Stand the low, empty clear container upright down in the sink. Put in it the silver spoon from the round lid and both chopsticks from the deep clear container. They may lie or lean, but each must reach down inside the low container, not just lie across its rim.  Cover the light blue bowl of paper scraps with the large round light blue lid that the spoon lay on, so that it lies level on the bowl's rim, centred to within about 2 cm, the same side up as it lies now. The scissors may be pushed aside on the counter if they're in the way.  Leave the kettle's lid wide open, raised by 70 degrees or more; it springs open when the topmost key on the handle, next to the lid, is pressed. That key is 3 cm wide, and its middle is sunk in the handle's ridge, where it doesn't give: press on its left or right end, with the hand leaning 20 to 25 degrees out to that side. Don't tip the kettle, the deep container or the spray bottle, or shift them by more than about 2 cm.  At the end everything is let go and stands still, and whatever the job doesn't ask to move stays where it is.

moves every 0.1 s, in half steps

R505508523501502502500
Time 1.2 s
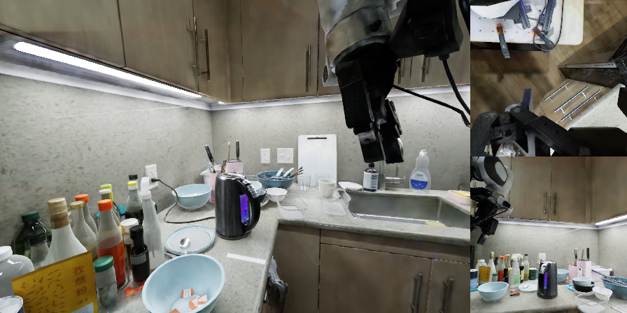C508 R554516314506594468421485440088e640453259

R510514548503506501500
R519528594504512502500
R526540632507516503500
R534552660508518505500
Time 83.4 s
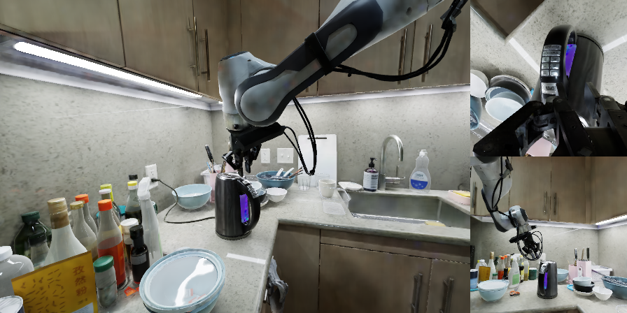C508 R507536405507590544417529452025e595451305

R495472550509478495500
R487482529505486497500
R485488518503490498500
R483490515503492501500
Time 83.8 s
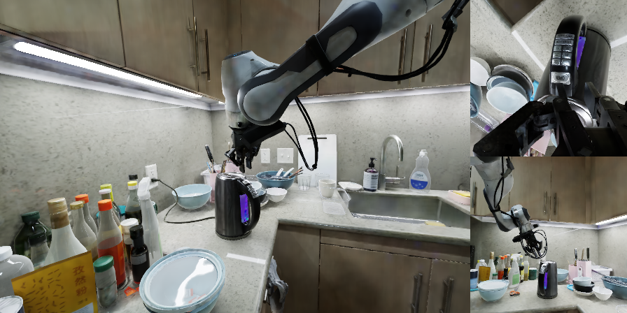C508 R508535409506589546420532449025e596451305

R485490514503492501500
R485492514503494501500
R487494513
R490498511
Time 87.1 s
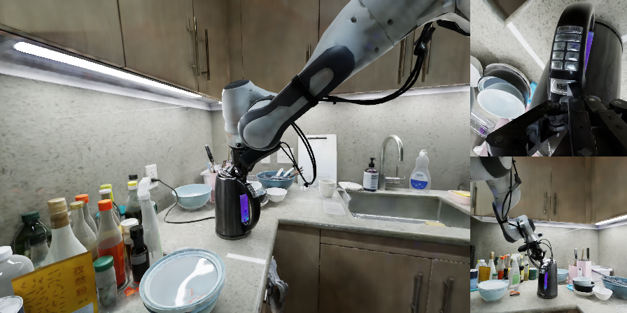C508 R506548419505588548421533449000e589456313

R503508498
R503508498
R503508498
R503508498
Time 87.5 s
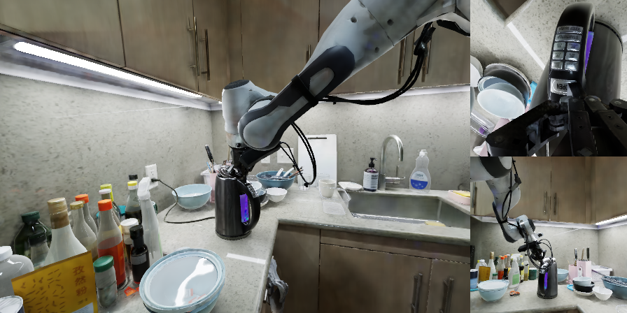C508 R506548419505588548421533449000e589456313

R503508498
R503508498
R503508498
R503508498
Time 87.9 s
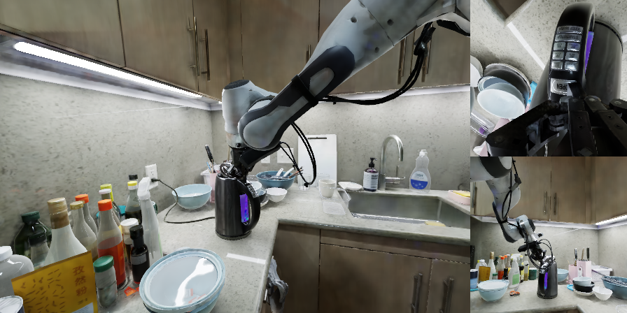C508 R506548419505588548421533449000e589456313

R503508498
R503508498
R503508498
R503508498
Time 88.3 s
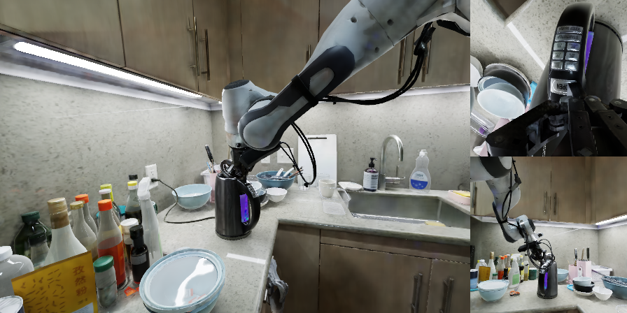C508 R506548419505588548421533449000e589456313

R503508498
R503508498
R502508496
R503508498
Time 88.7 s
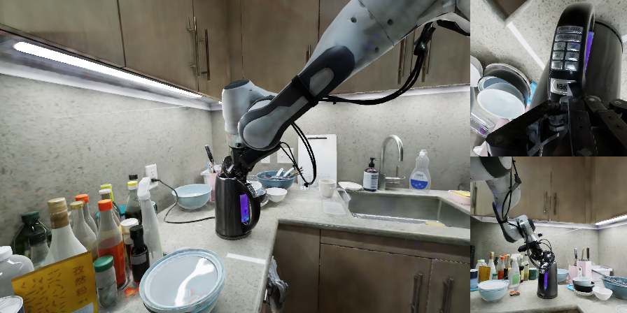C508 R506548419505588548421533449000e589456313

R503508498
R503508498
R503508498
R503508498
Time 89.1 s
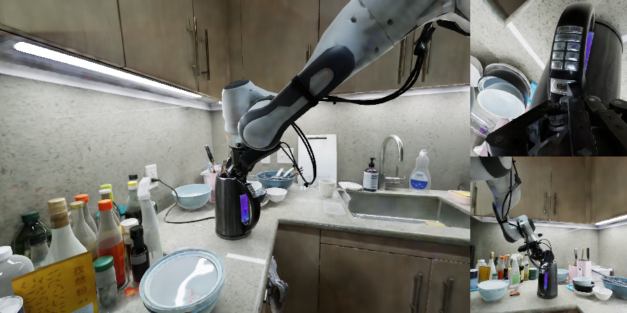C508 R506548419505588548421533449000e589456313

R503508498
R503490489497500499540
R501474483497500499540
R508446463497500499540
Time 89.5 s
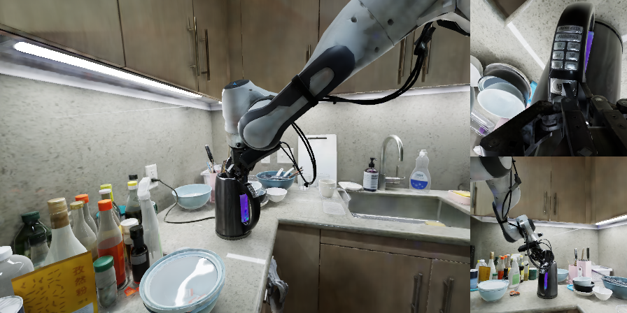C508 R506548419505588548421533449016e590456312

R513418441497500499540
R531404409497500499540
R548402382497500499540
R560416372496500500540
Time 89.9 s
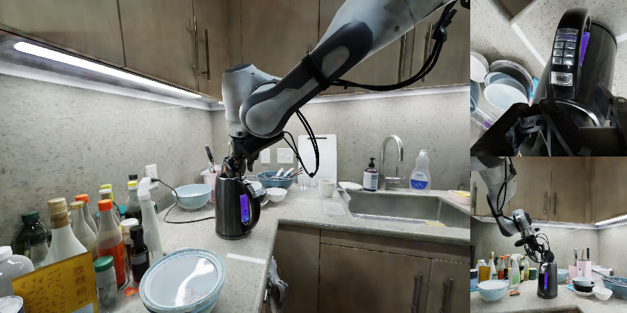C508 R508539411505587549421533449051e595452307

R567428371495500499540
R560446391495502499532
R550458409495502499523
R535472434496502500515
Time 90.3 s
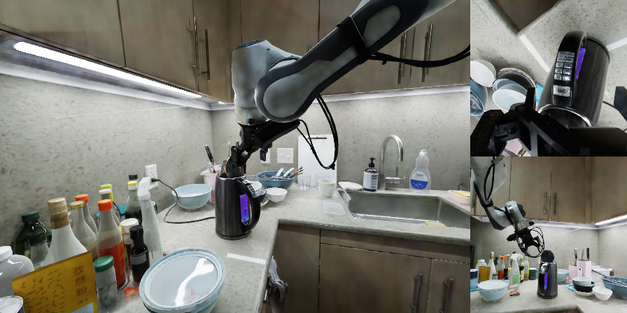C508 R515532399505587549421534449085e604448298

R523480453496500500506
R514484466
R508486471
R505484474
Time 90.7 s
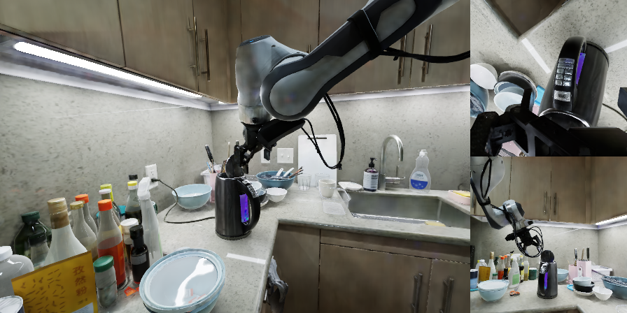C508 R516532397506587549421534449088e606447295

R504484476
R505484478
R507486484
R506492491
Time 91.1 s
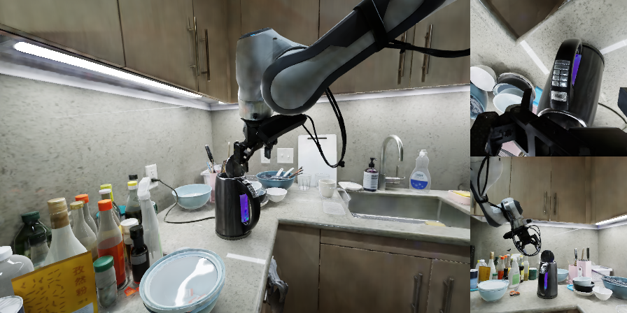C508 R516530394505588548420532449088e607447294

R504498500
R503502505
R501504506
R499504505
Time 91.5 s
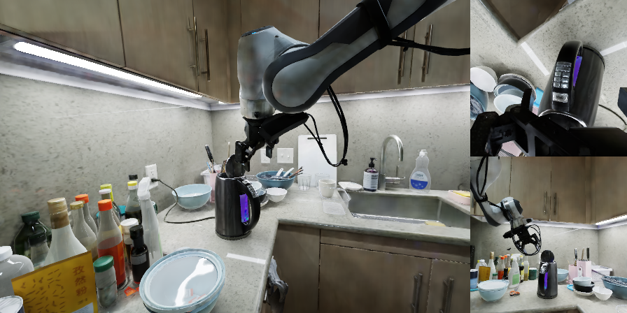C508 R517529394506588547421533448088e608446293

R496502505
R495502503
R495502503
R495502503
R495502503
R495502503
R495500503
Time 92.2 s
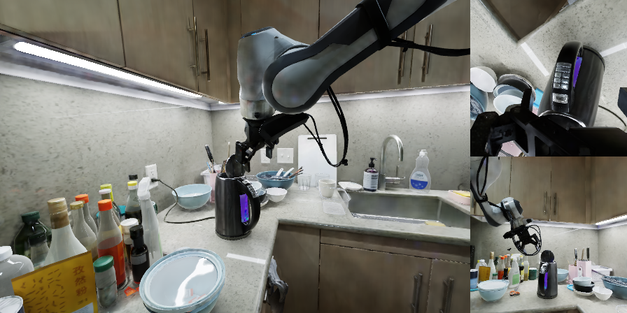C508 R517530394506588547421533448088e608446293

R495500503
R495498503
R495498503
R495498503
R495498503
R497498502
hold
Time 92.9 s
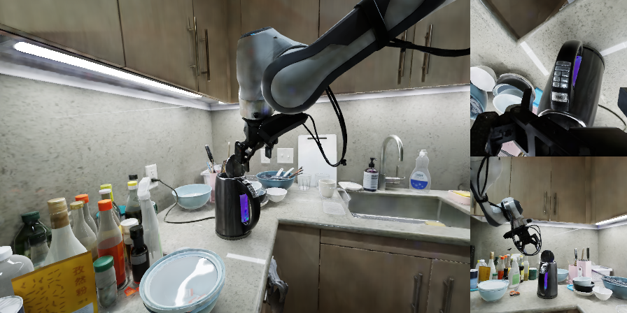C508 R517530394506588547421533448088e608447294

hold
hold
hold
hold
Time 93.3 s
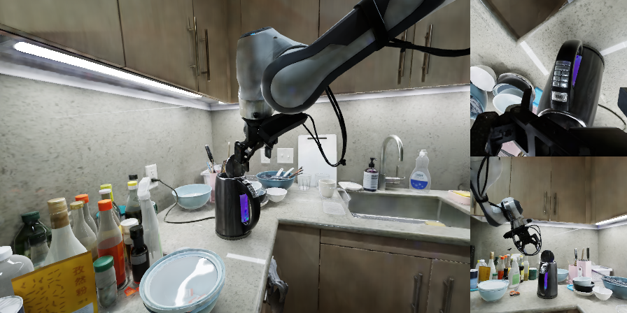C508 R517529394505588547421533448088e608447294

hold
hold
hold
hold
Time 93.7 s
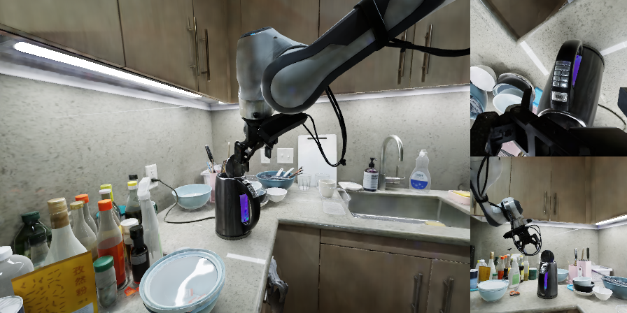C508 R517529394505588547421533448088e608447294

hold
hold
hold
hold
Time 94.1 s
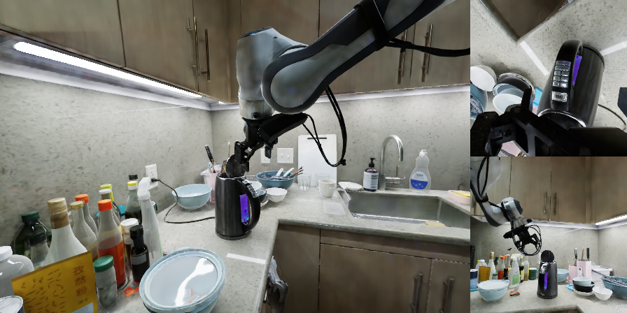C508 R517529394505588547421533448088e608447294

done
